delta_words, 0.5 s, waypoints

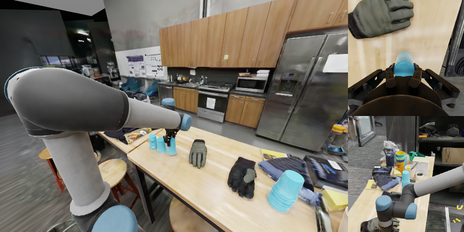R -41 504 625, 0 100 0, -51 0 -86, 52. Camera 607, -2 44 90, 100 5 0

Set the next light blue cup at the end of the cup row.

R left 6 down 24 away 1 tipaway 0 close 40
